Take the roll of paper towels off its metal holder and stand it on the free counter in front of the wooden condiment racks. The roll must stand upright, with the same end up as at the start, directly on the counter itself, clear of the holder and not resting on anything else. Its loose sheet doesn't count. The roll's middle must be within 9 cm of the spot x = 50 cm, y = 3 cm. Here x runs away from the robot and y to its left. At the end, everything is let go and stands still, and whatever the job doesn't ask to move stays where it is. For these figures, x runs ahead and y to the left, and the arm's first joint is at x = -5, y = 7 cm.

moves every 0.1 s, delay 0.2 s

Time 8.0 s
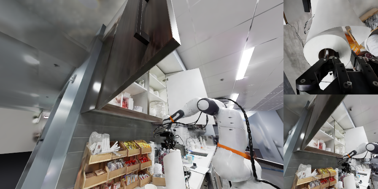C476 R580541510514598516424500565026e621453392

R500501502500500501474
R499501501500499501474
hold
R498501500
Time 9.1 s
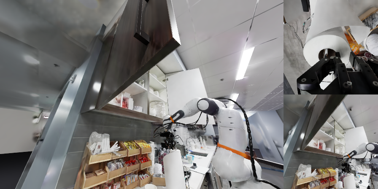C476 R580541510514598517424499565026e621453392

R499485498
R498472496
R498458495
R499443492501501500490
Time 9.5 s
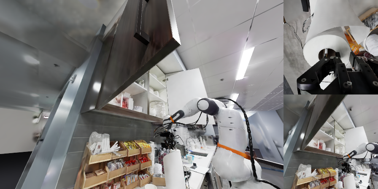C476 R580541511513598517423499564026e622453392

R500433489
R502428487501501501490
R503427486501501501490
R505428486501501501490
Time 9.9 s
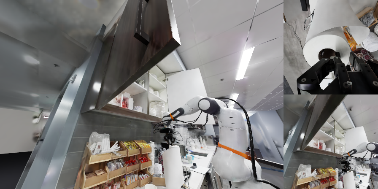C476 R579528510512597519423497564026e622453389

R505430486501501501490
R505431486501500501490
R505432486
R506432485501501501490
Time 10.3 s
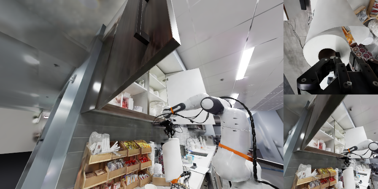C476 R580510509510597522424494564026e624453385

R507432484501501501490
R507432484502501501490
R507433483
R506433485
